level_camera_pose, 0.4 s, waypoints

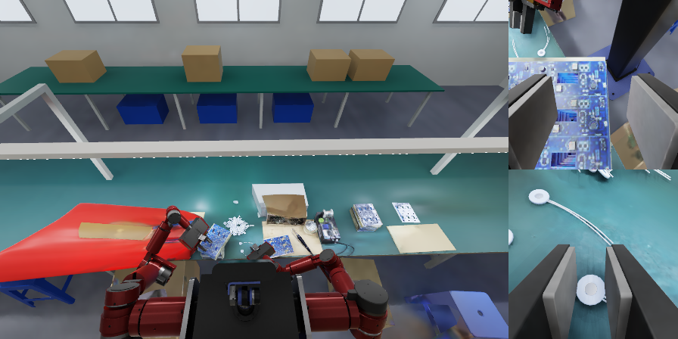R 4 1293 543, -39 65 65, 80 -10 59, 17. L -256 1122 486, 55 78 -29, -46 -1 -89, 43. Camera 1318, 0 73 69, 100 -1 0
R501823386461565565580490559017 L436781371555578471454499411043

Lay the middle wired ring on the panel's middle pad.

R501824386460565565580490559015 L436781371554579471454499411043
